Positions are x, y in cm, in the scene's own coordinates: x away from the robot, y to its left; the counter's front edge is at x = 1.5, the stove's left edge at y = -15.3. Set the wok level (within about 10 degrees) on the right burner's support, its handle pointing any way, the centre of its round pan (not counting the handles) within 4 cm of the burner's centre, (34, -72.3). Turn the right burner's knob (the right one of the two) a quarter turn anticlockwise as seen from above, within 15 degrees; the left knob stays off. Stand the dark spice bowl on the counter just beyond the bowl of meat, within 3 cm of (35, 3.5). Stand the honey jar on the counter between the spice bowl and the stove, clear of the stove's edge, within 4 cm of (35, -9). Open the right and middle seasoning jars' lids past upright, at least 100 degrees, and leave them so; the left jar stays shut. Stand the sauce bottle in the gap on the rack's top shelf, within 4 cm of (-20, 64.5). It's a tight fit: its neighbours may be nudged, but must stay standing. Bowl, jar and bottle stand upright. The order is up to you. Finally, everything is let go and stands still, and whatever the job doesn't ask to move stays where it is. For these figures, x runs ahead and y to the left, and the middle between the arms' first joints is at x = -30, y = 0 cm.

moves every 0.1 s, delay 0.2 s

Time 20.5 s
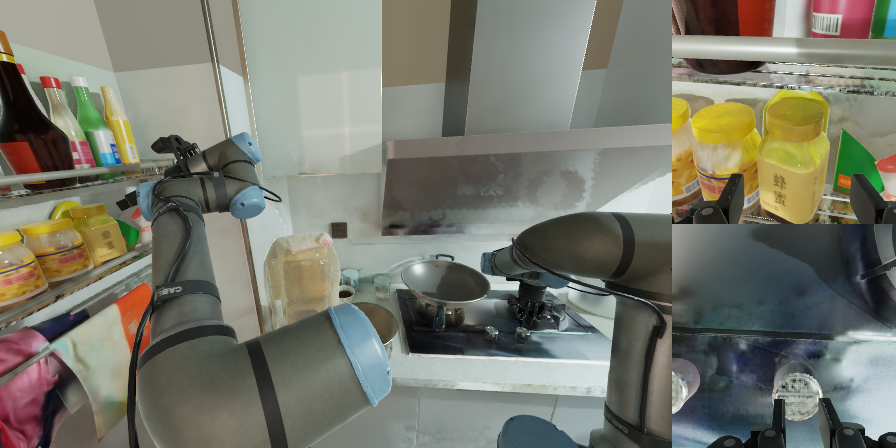C518 R668664441501600502600499496025 L375526393406534494493500600071

R480433496502504493540
R462443492503506487540
R452454490504507483540
R440467488504509479537
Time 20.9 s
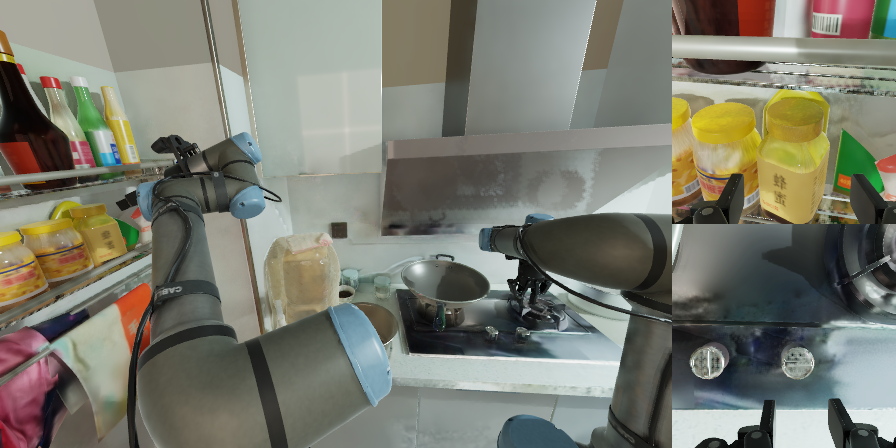C518 R662639440509600504599491491051 L375526393406534494493500600071

R437474487504510477524
R435480486504510477511
R436480486505510477500
R439481487505509479500
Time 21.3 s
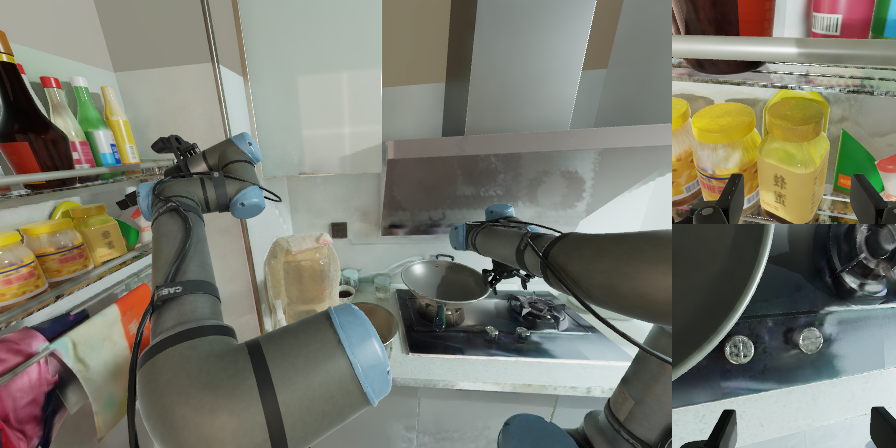C518 R639629435537593506591465479087 L375526393406534494493500600071

R441482488504509480500
R443483488504509481500
R444482488504509480500
R444483489504509479500
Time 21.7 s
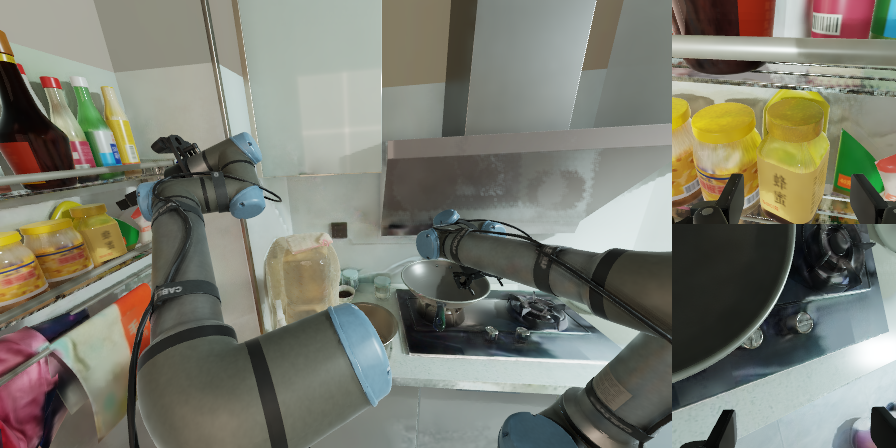C518 R618622430560580505576444467087 L375526393406534494493500600071

R443485491504509478500
R444491495504510477500
R446497499505510476500
R452507505505511476500
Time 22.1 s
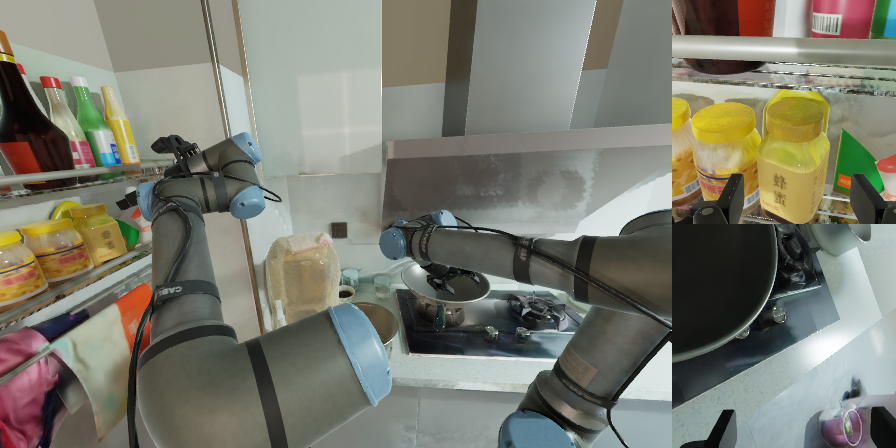C518 R598616426580560500554429456087 L375526393406534494493500600071

R458513509505511475500
R464520513504511475500
R466523515504511475500
R472536514505511476500
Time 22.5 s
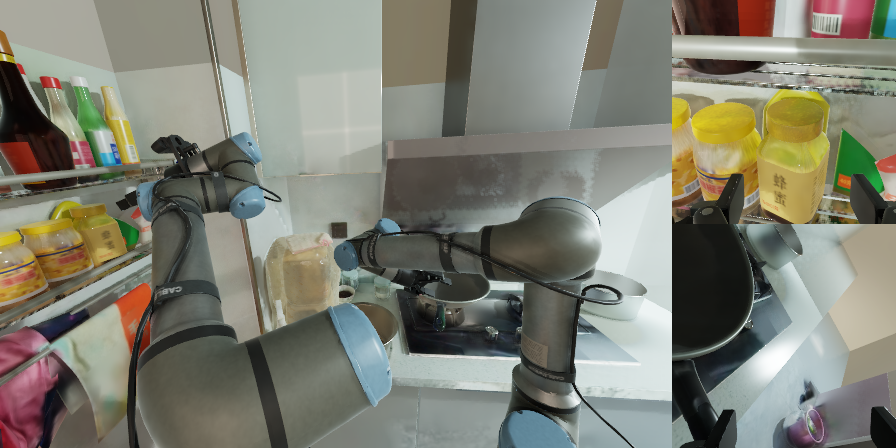C518 R582620429594533491523419446087 L375526393406534494493500600071

R477547512505511477500
R488550506503508482500
R495545502502506487500
R500527499501503494500
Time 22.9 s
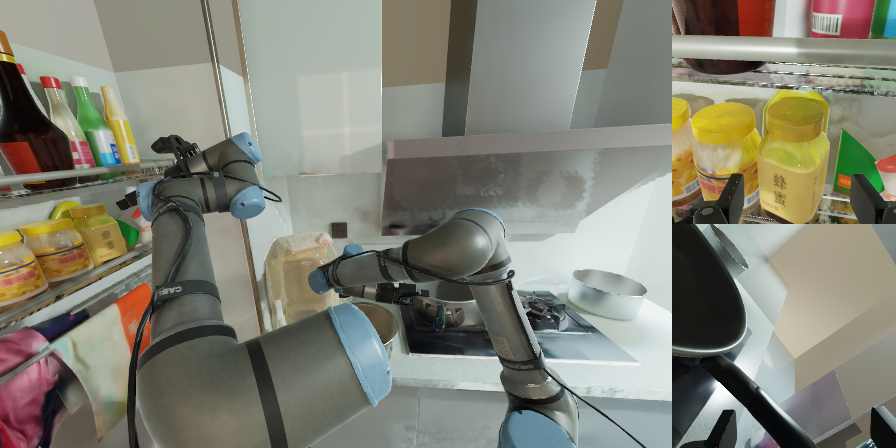C518 R573634434598507480493421440087 L375526393406534494493500600071

R501513499500501497500
hold
hold
hold
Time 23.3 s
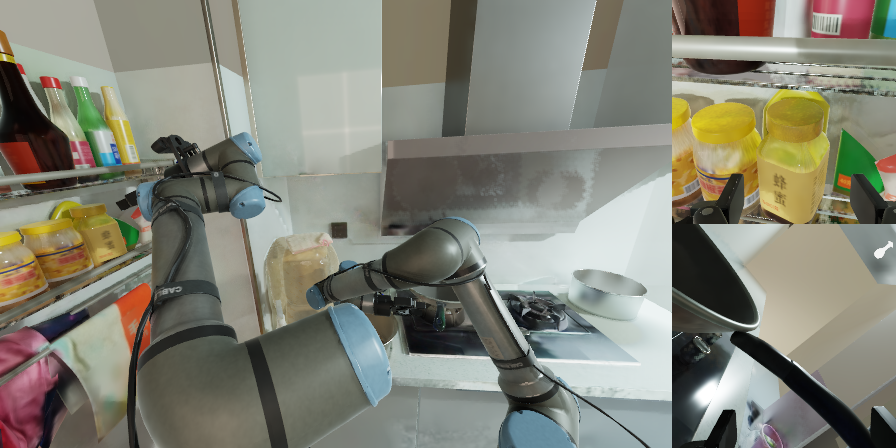C518 R573641433598501478487421439087 L375526393406534494493500600071

hold
R514500497
R528500494500501500500
R539500491
R539500491
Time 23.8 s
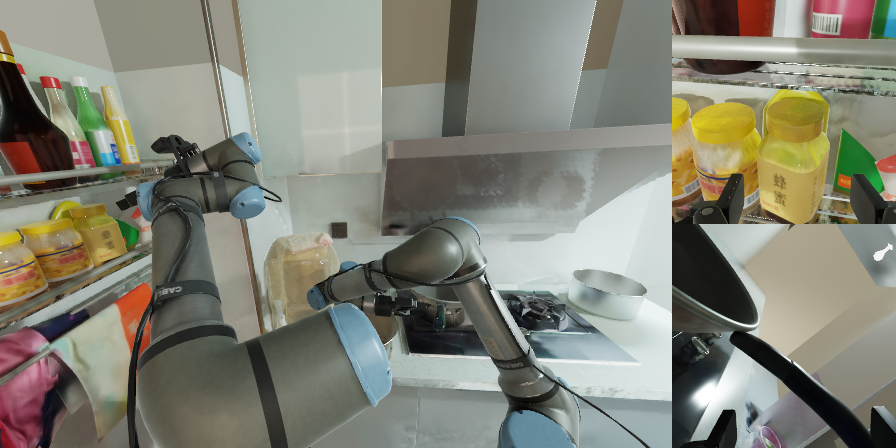C518 R577641432598501478487421440087 L375526393406534494493500600071

R537500491
R535500492
R521500495
R509500498
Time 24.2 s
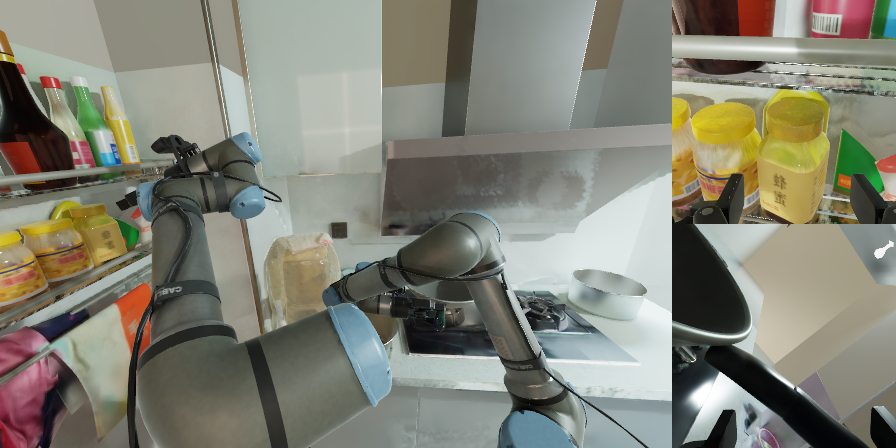C518 R591641429597501477487421440087 L375526393406534494493500600071

hold
hold
R500500500500500501460
R500500500500500501460
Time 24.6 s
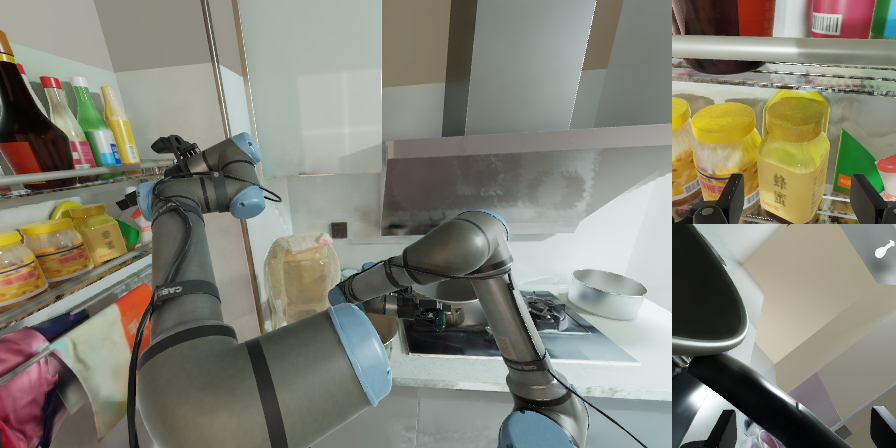C518 R593641429597501477487421440087 L375526393406534494493500600071

R500500500500500500460
R501500500500500500460
R501500500500500500460
R500500500500500500460
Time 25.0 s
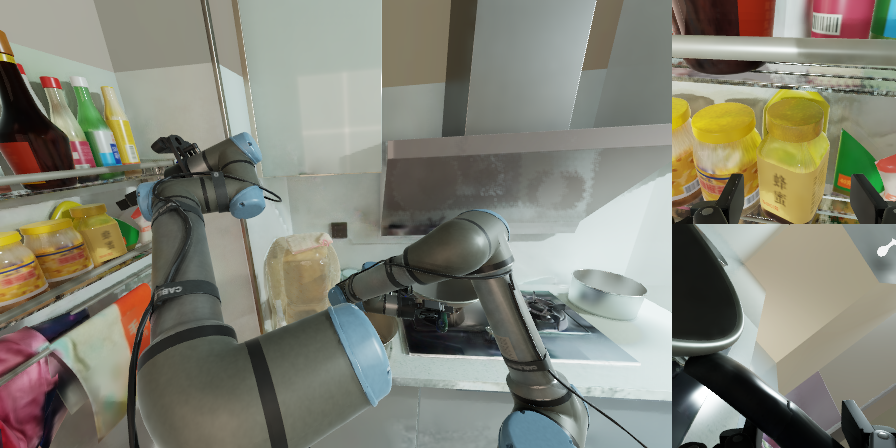C518 R593641429597502477487421440052 L375526393406534494493500600071

R500500500500500500460
R500500500500500500460
hold
hold
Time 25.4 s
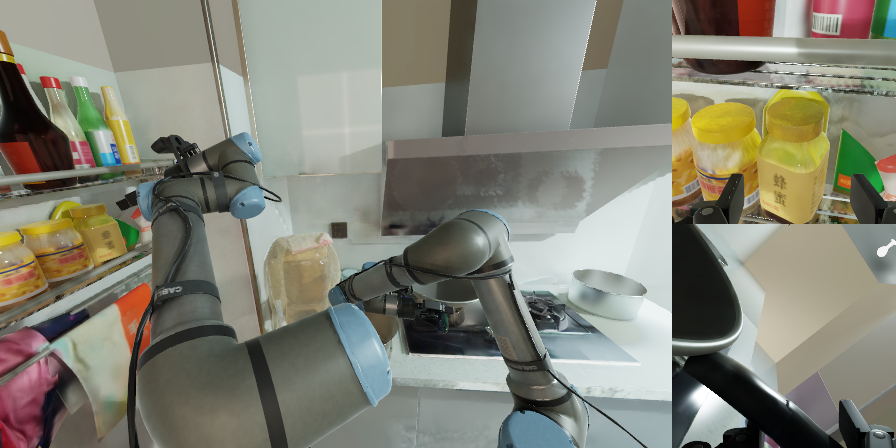C518 R593641429597502477487421440052 L375526393406534494493500600071

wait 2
R501488500
R501476500
R512470499500501500490
R523473499
R542486497500503500490
R552495496
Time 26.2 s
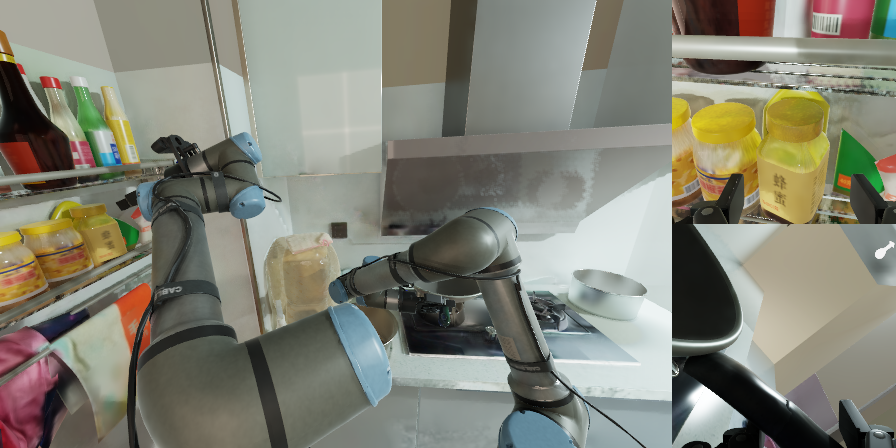C518 R597633428597502476487421440052 L375526394406534494493500600071

R560503494500504500490
R560503495501503500490
R560503495501504500490
R560504495
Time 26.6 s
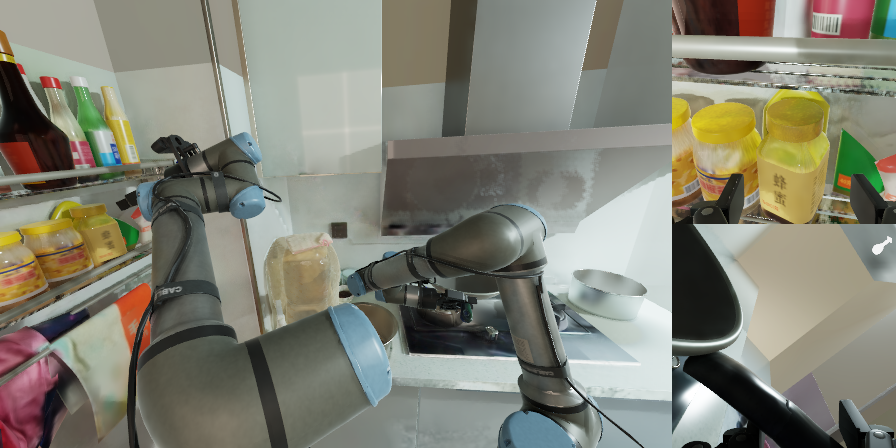C518 R616632427596501472484421441052 L375526394406534494493500600071

R560503495500503500490
R560504494500503500490
R561503494500504500490
R560504494501503500490
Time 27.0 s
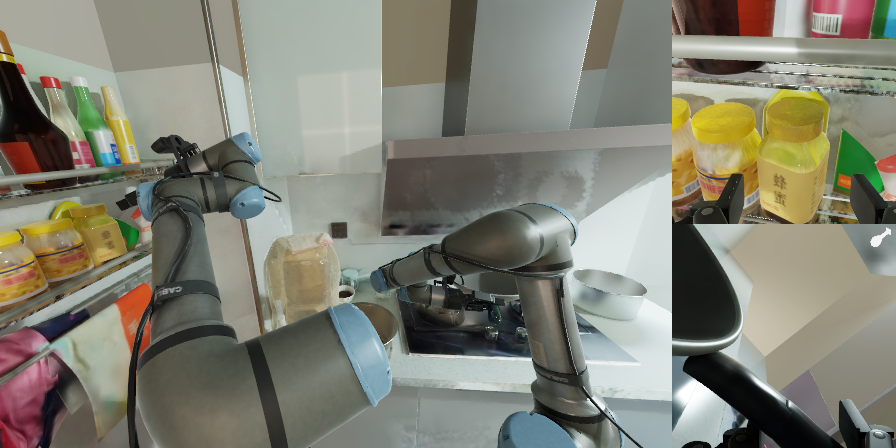C518 R638634425595501469482421442052 L375526394406534494493500600071

R560503495501503501490
R560504495501503500490
R556504496500503500490
R552505497500503500490
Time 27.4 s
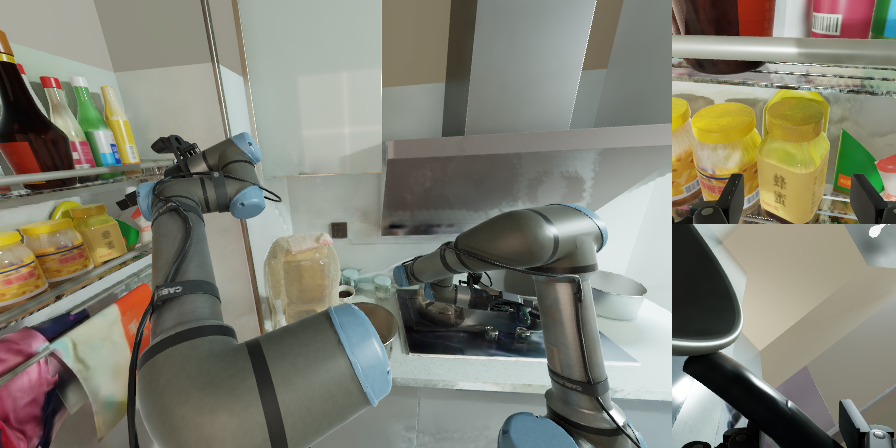C518 R660635422594502465480421442052 L375526394406534494493500600071

R538510498
R528515499
R513521500
R508524500
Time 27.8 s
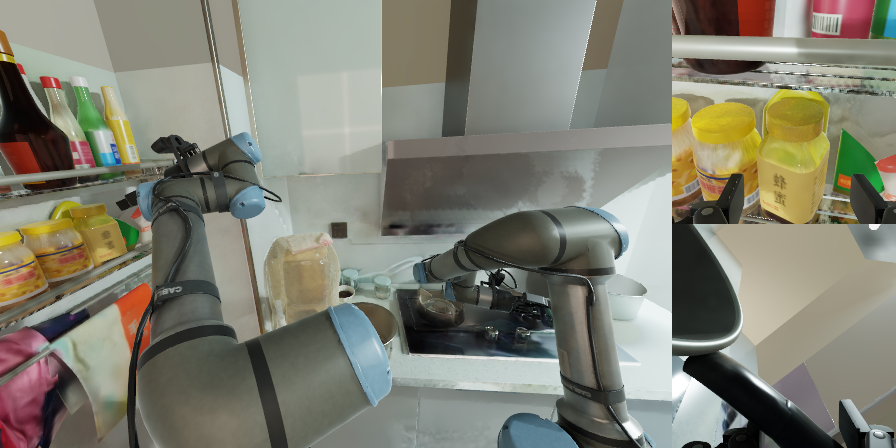C518 R675638421593502463479421443052 L375526394406534494493500600071

R502517500
R501508501
hold
hold
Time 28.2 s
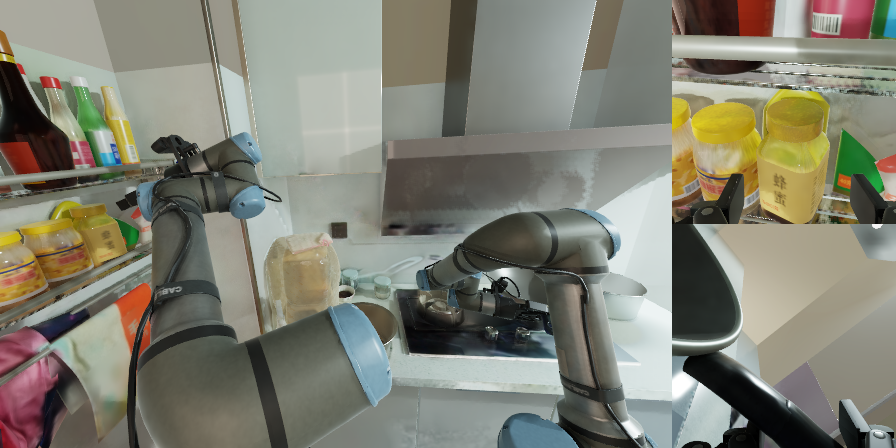C518 R677644421593502463479421443052 L375526394406534494493500600071

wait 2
R500502501
R500503501
R500503500
R500503500
R500502500
R500503500
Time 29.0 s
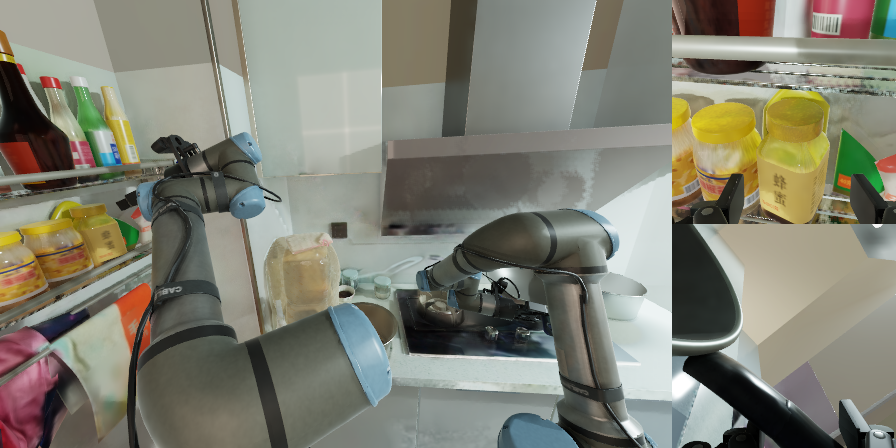C518 R677645421593502463478421443052 L375526394406534494493500600071

R500500500
hold
hold
hold
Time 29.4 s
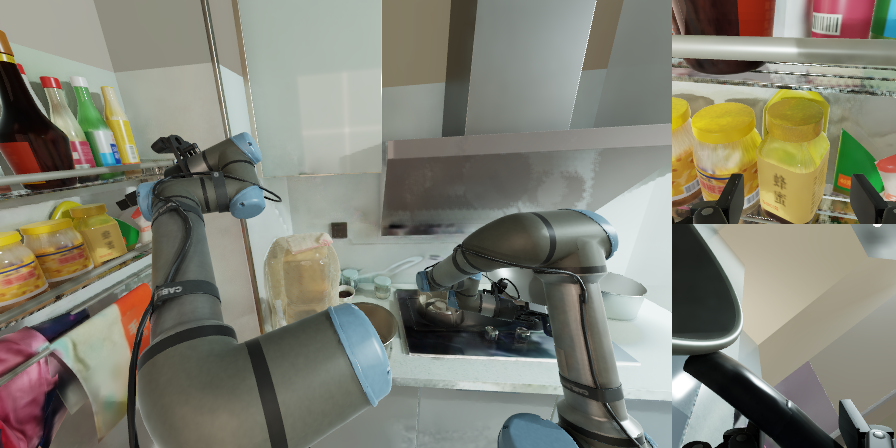C518 R677646421593502463478421443052 L375526394406534494493500600071

hold
R500500500500500500536
R500500500500500500536
R500500500500500500536
R499500500500500500529
R486500506500500500516
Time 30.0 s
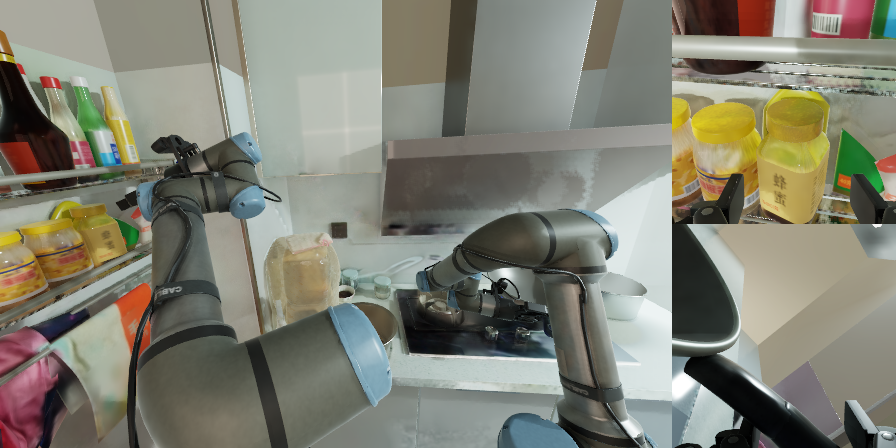C518 R677646421593502463478421443072 L375526394406534494493500600071

R472499511
R458499518500499501460
R453499519500499503460
R451497524502495510460
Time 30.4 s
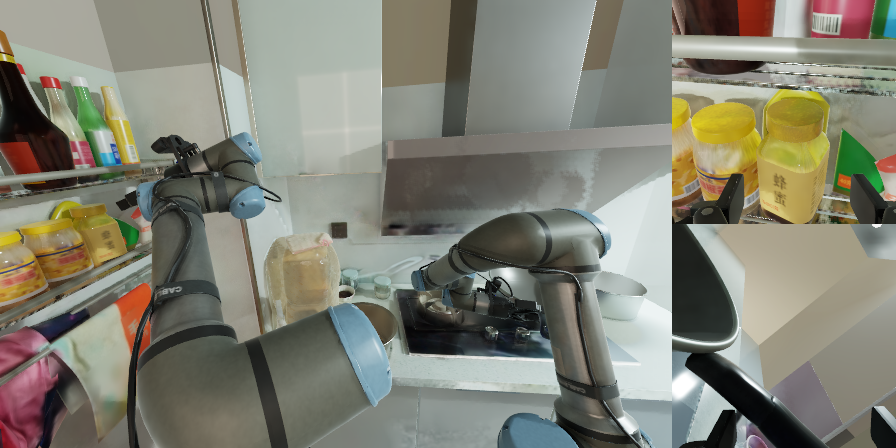C518 R669645425593502463479421442087 L375526394406534494493500600071

R453494526504492517464
R455491527505489522480
R456490527505488524488
R456490527505488524500
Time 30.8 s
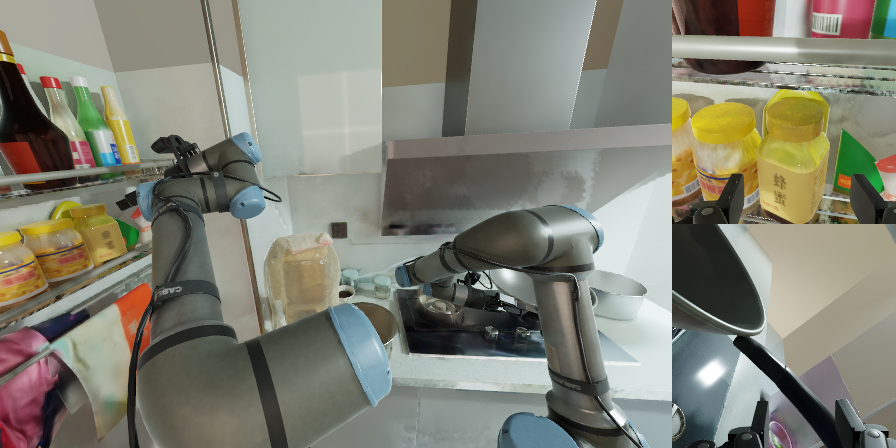C518 R652643434594520472498422438036 L375526394406534494493500600071

R456490527505488524500
R456491527505488524500
R456491527505488524500
R456491528505487525500
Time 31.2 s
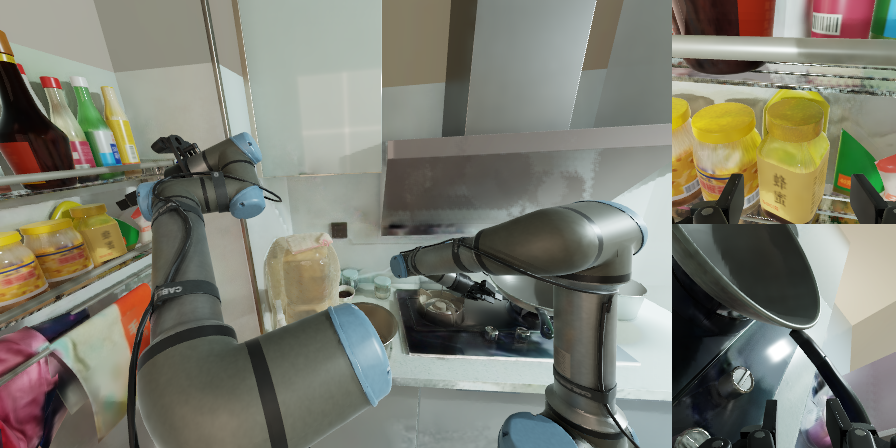C518 R636639444586549488530431435035 L375526394406534494493500600071

R455491528505488524500
R451493530505487524500
R447495532505488524500
R441499535505488524500
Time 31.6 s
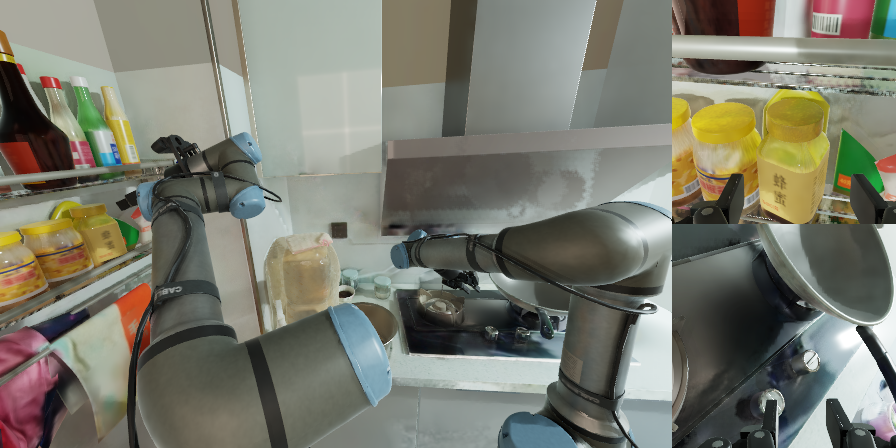C518 R619636455568573504559449438035 L375526394406534494493500600071

R438502536505489523500
R435507536505489521500
R435511536504490519500
R435515535504491517500
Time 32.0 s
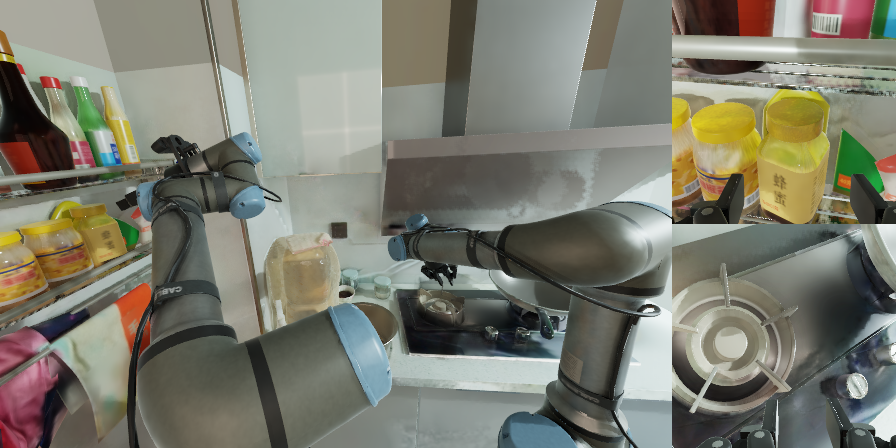C518 R597636468542589518579473445035 L375526394406534494493500600071

R436517535503492516500
R437518534503492515500
R437517535503492515500
R436518534503492515500
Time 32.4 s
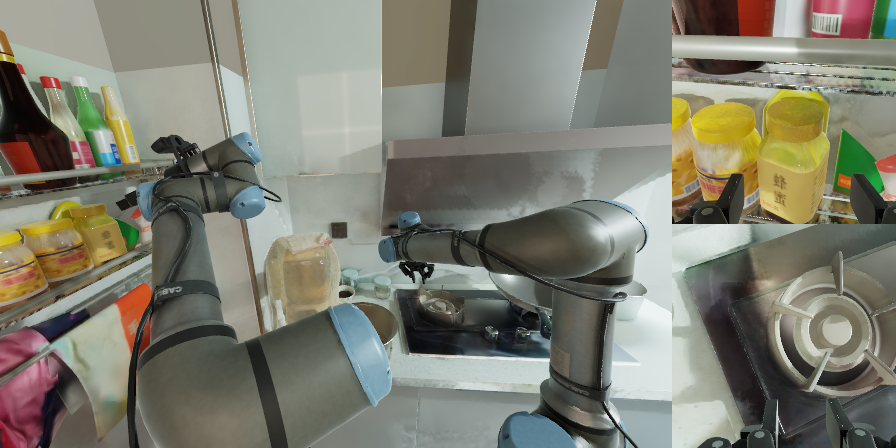C518 R574641480520594526588494454035 L375526394406534494493500600071

R436518534503493515500
R436519534503493515500
R436518534503493515500
R436519534503492515500
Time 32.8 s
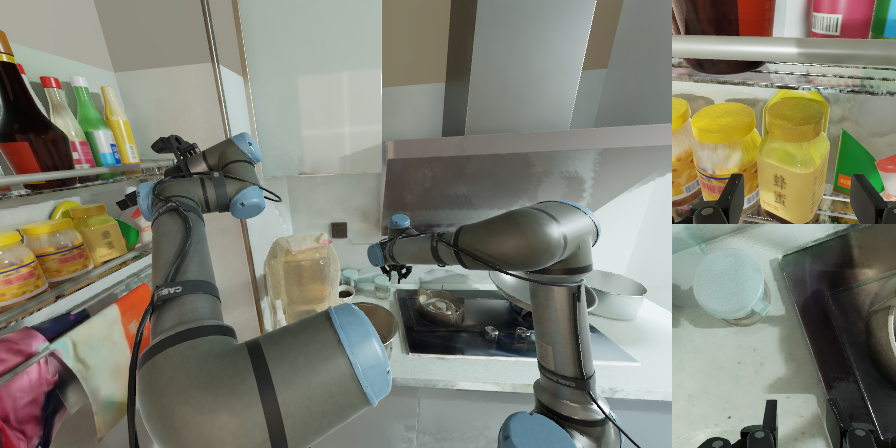C518 R551646493500595531592513462035 L375526394406534494493500600071

R436519534503492514500
R439527529502494511500
R442535525501495509500
R454538516500498505500
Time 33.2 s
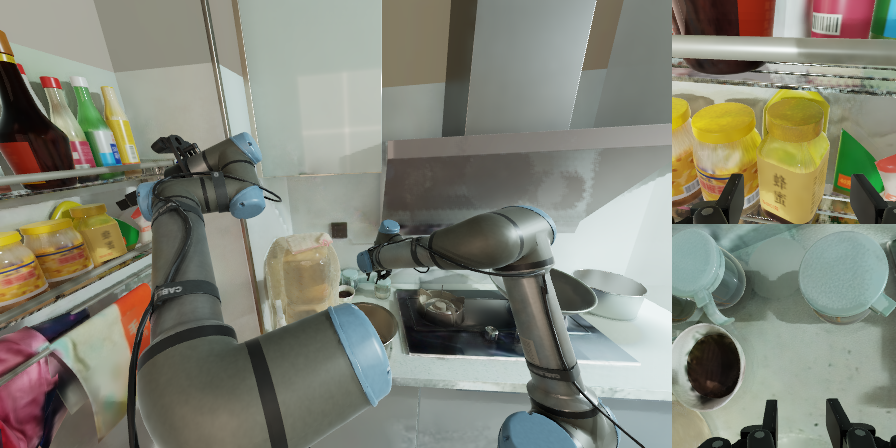C518 R528653505480592534591530472035 L375526394406534494493500600071

R465536511
R482523503
R493512501
R500503500
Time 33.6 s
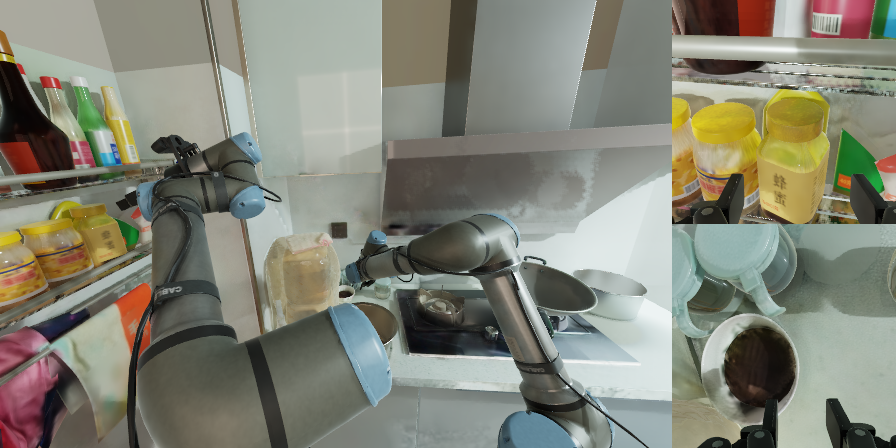C518 R514664510475591534590535473035 L375526394406534494493500600071

R500503499
R500503499
R500502499
hold
hold
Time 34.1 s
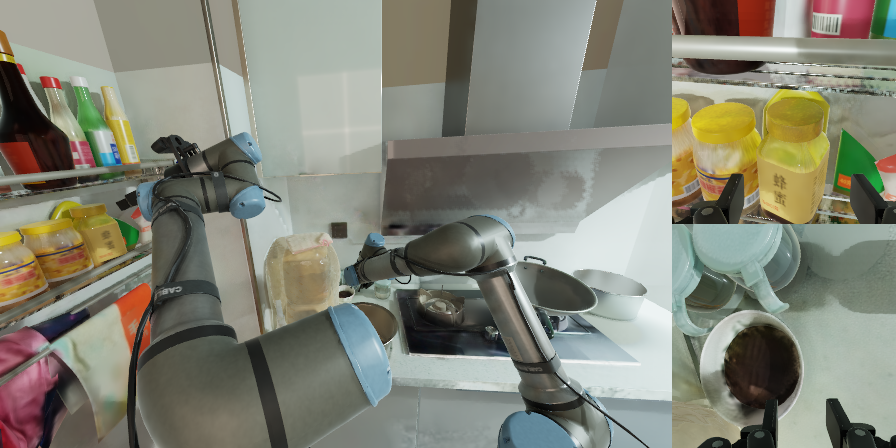C518 R514665510475591534590534473035 L375526394406534494493500600071

R501508507
R502515514
R500521518
R498521515501499500500
R495523511
R495522510
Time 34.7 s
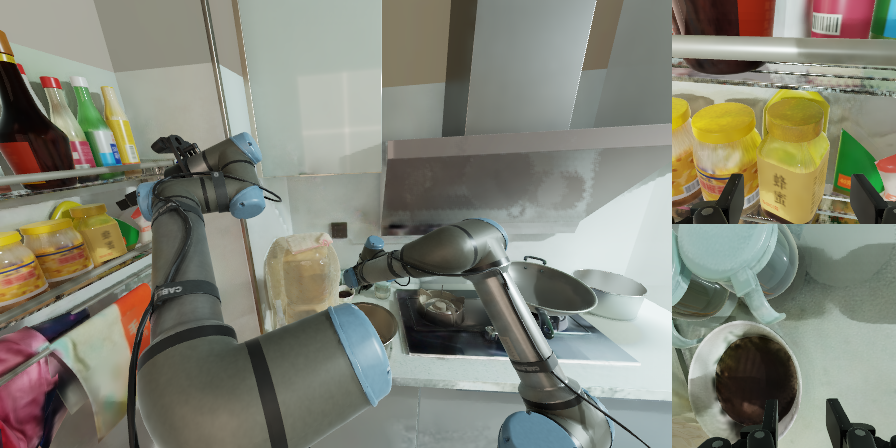C518 R514671514476591534590534473035 L375526394406534494493500600071

R494522510
R494522510
R496514506
R498506503
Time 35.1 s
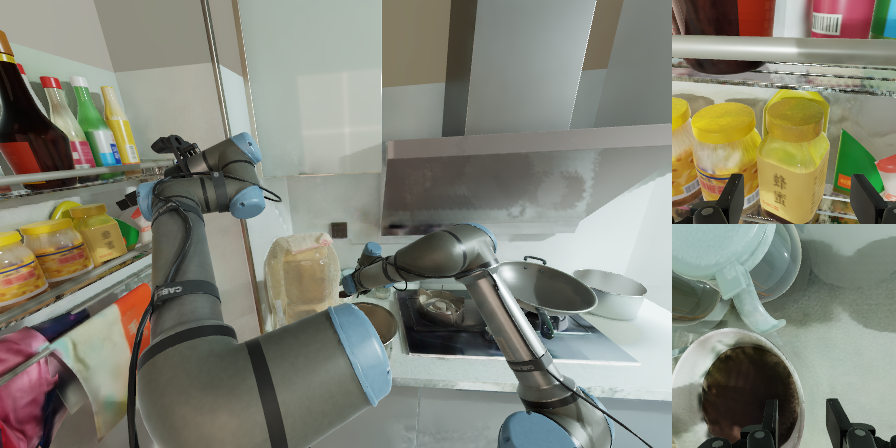C518 R512680518475591534590534474035 L375526394406534494493500600071

hold
R499498501
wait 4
R500499500500500500464
R500500500500500500464
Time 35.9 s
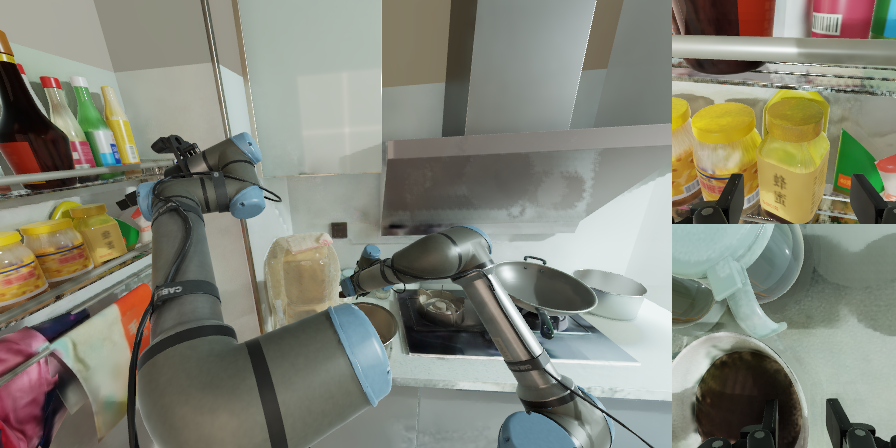C518 R512681518475591534590534474035 L375526394406534494493500600071

R500500500500500500465
R500499500500500500481
R500499500500500500495
R500499500500500500495
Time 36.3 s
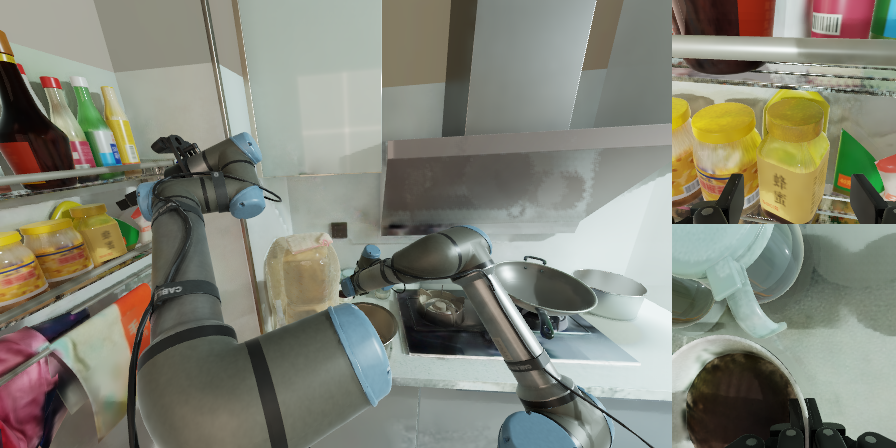C518 R512681518475591534590534474005 L375526394406534494493500600071

R500499500500500500495
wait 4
R502491496
R504483492
R512483482
R517489475
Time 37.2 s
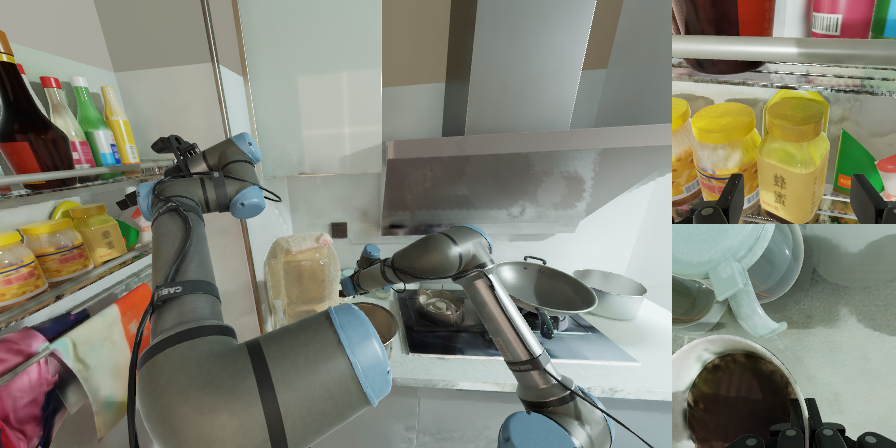C518 R512678517475591534590534474005 L375526394406534494493500600071

R523496470
R524498470
R525501470
R524501469
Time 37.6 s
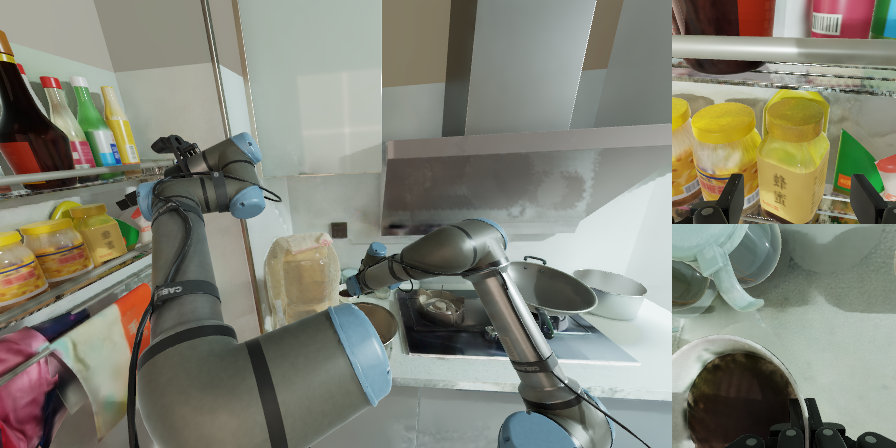C518 R519675508476591534590534474005 L375526394406534494493500600071

R523502471
R521504473
R514510482
R509515489
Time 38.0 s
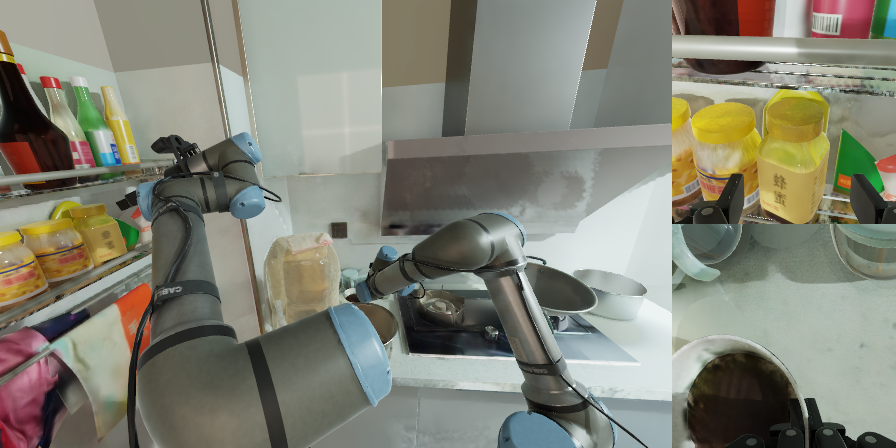C518 R527676497476591534590534474005 L375526394406534494493500600071

R503512497
R502509498
R501504499
R501503499
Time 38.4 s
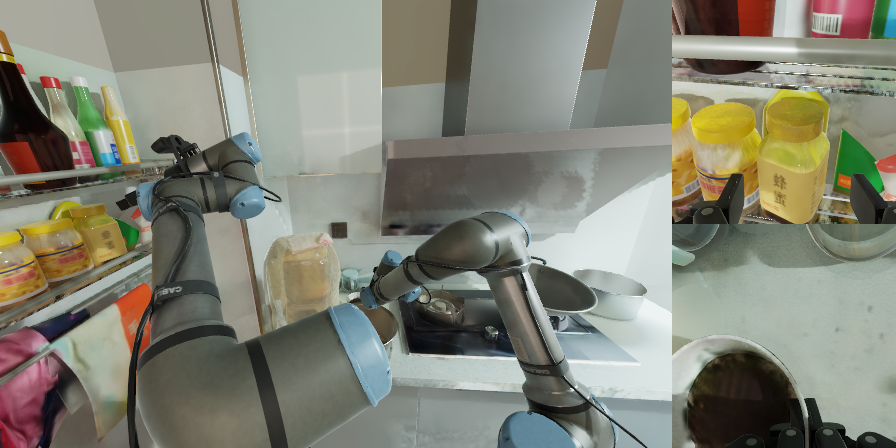C518 R529679495475591534590534474005 L375526394406534494493500600071

R501503499
R501503499
R501503499
hold
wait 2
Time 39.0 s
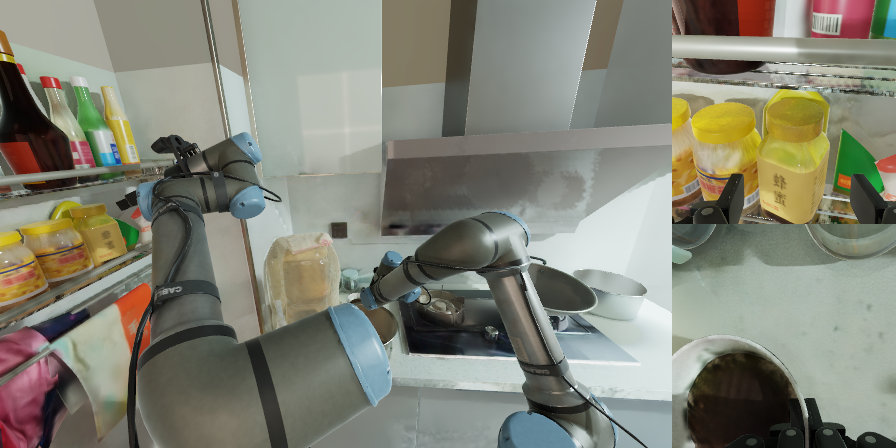C518 R529680494475591534590534474005 L375526394406534494493500600071

hold
R500501500
R500502500
R500502500
R500503500
R500503500
R500503500
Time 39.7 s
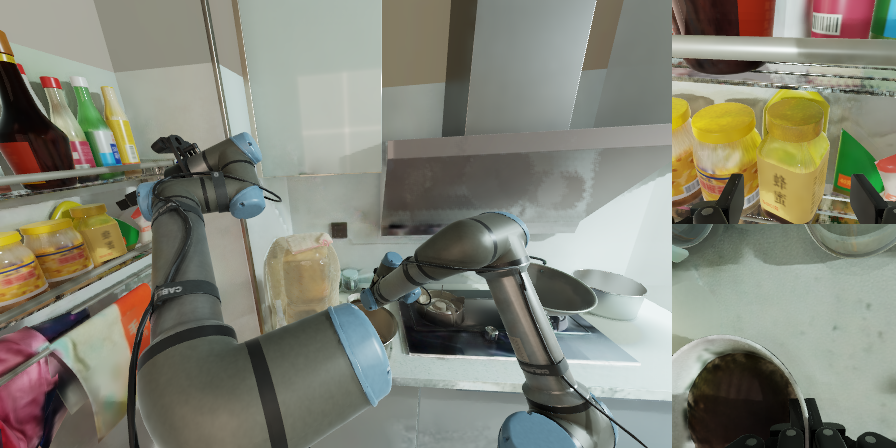C518 R529680494475591534590534474005 L375526394406534494493500600071

hold
R500502500
R500503500
R500503500
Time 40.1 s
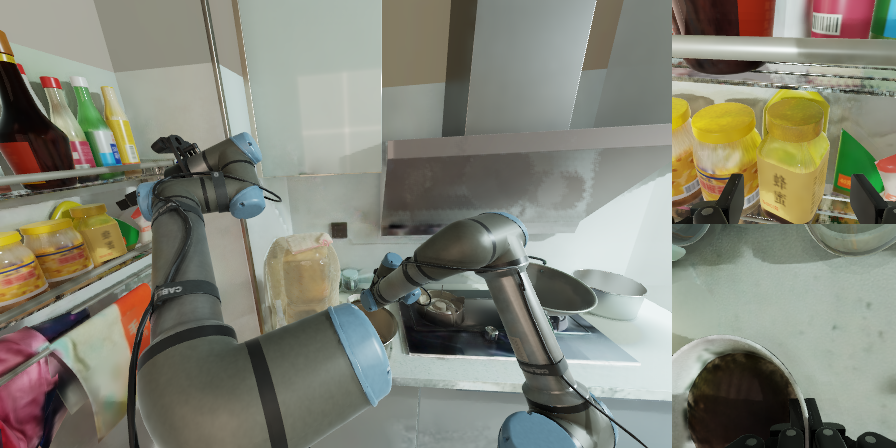C518 R529681494475591534590534474005 L375526394406534494493500600071

R500503500
R500502500
R500500500
hold
